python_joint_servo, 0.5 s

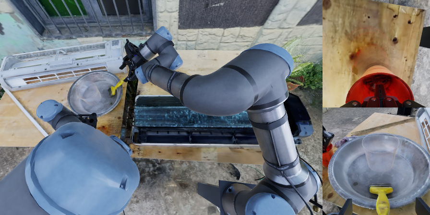R joints -48 -140 -73 -36 143 -64, 540 297 119, -38 74 -56, 89 45 0, 87. L joints -32 -71 -157 -40 91 -226, 232 428 17, 0 2 -100, -97 -23 -1, 3. Camera 77 3 761, 41 9 -91, 11 -99 -5
right.servo_j([-0.832, -2.443, -1.279, -0.621, 2.497, -1.124])
right.gripper.move(0.087)
left.servo_j([-0.561, -1.238, -2.746, -0.703, 1.582, -3.938])
left.gripper.move(0.003)

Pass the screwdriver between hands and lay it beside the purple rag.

right.gripper.move(0.088)
left.servo_j([-0.561, -1.137, -2.700, -0.850, 1.582, -3.938])
left.gripper.move(0.015)
